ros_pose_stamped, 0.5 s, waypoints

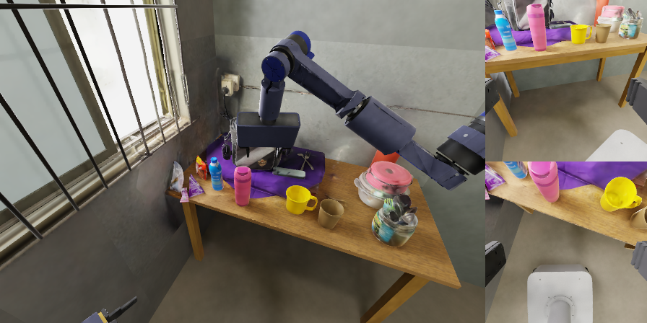R 557 -55 434, 38 -1 -93, -1 -100 0, 82. L 220 238 191, 79 -58 -21, -60 -80 0, 82. Base. Head 0 37. Camera 43 1 786, 80 1 -60, 2 -100 1
right_pose: {position: {x: 0.5572, y: -0.0548, z: 0.4344}, orientation: {x: 0.981, y: -0.005, z: 0.192, w: 0.003}}
right_gripper: {position: 0.0818}
left_pose: {position: {x: 0.2201, y: 0.2376, z: 0.1908}, orientation: {x: 0.739, y: -0.245, z: 0.596, w: 0.195}}
left_gripper: {position: 0.0820}
base: {forward: 0.0000, left: 0.0000, turn_left: 0.000}
head: {pan: -0.001, tilt: 0.653}

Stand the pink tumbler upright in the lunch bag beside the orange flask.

right_pose: {position: {x: 0.5578, y: -0.0537, z: 0.4339}, orientation: {x: 0.981, y: -0.005, z: 0.192, w: 0.003}}
left_pose: {position: {x: 0.2201, y: 0.2376, z: 0.1906}, orientation: {x: 0.741, y: -0.244, z: 0.594, w: 0.195}}
base: {forward: 0.0241, left: -0.0033, turn_left: 0.005}
